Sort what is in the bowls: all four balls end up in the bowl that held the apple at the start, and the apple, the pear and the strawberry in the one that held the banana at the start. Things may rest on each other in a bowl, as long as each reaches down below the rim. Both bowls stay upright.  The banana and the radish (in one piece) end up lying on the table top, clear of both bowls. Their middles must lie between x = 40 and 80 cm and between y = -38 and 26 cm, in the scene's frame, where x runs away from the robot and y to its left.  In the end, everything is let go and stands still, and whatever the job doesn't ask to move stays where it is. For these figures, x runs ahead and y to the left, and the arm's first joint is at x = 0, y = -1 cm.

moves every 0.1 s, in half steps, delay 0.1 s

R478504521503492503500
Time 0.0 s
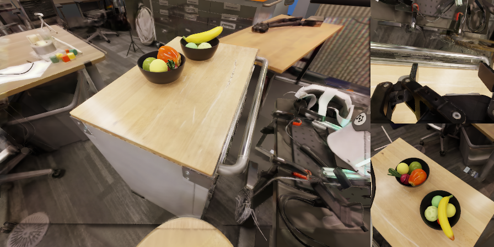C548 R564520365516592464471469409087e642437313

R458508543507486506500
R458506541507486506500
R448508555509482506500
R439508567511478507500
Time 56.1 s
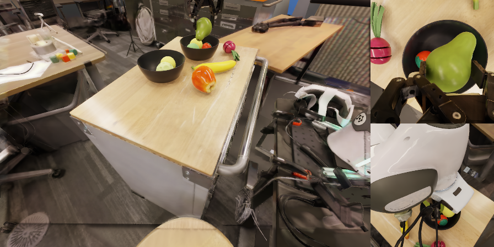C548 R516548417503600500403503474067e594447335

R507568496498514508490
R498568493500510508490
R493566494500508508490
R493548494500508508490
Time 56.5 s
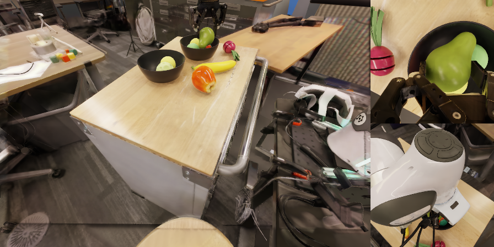C548 R518557418503600500403503478067e593447335

R492528492498506508490
R492512492498506508514
R491506494500506508507
R491506494500506508507
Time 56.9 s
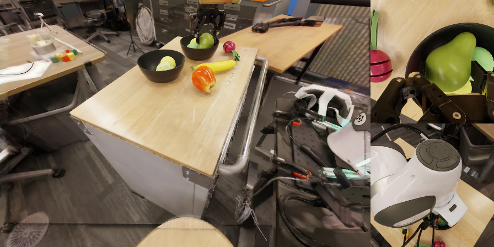C548 R518560418503600500402503478072e592448336

R492506492498506508500
R494490490498504506500
R498474493
R497446495499502504493
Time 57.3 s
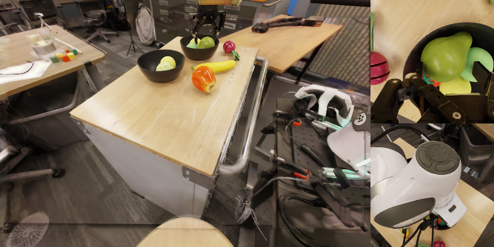C548 R517560418501600500402501480074e592448336

R499422498499500502493
R487424519498490501495
R480434536499482498500
R476454550499478496500
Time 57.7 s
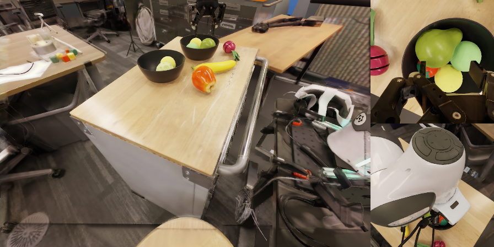C548 R515550419498600500402498478066e594447336

R480476544499480496500
R479498542497482495500
R478512538497482495500
R477516533495484495500
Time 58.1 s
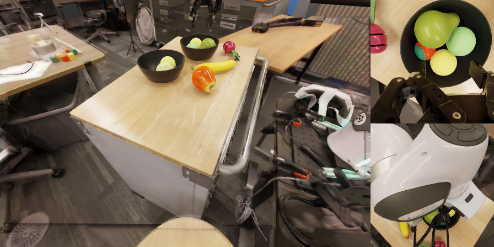C548 R512547425498600501404498470067e591449338

R480514530497484495500
R483510524497486497500
R484508521497488497500
R487504519495488497500
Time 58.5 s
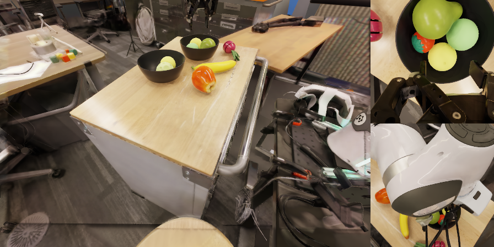C548 R510550429499600501406499466067e588452341

R487504519495488497500
R487504517497490497500
R491502512497492497500
R494502507497494497500
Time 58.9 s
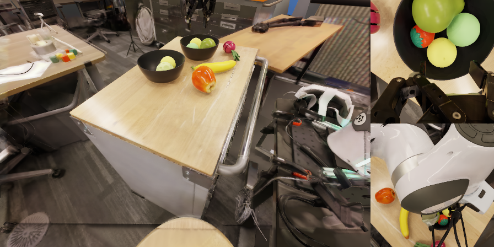C548 R509551431499600501407500463067e586454342

R495498503496494499500
R498498501496494499500
R498496501496494499500
hold
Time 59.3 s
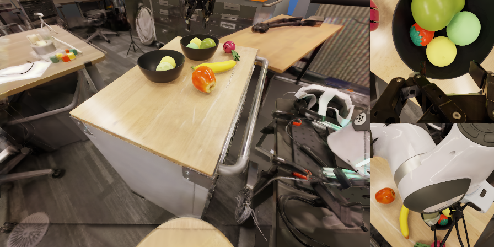C548 R508551431499600500408499462067e586455343

hold
hold
hold
hold
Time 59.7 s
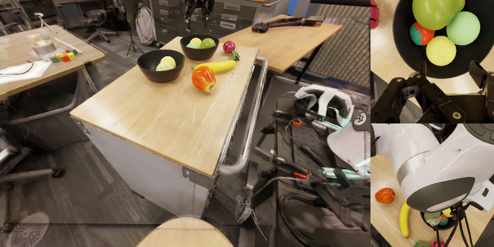C548 R508551431500600499408499460067e585455343

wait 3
R499522502
R497546505
R497564505
R496576507
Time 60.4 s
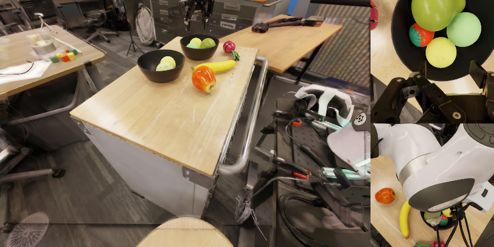C548 R508554431500600498408500460067e584457344

R496574507
R497570505
R499556504
R499546502
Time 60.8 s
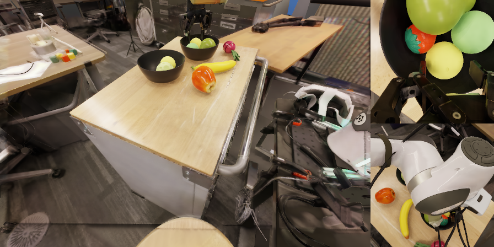C548 R508565432501600498408500460067e581460346

R499528502
R499516502
R499506502503500503460
R499502502503500503460
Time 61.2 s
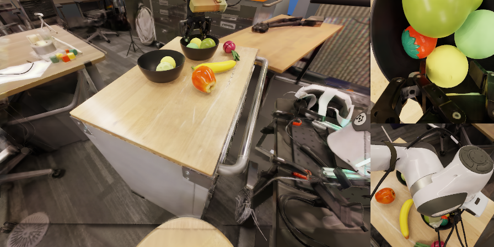C548 R508568432501600498408500460065e580461347

R499500502503500503460
R499500502503500503460
R500498500503500503460
R502498499501500502460
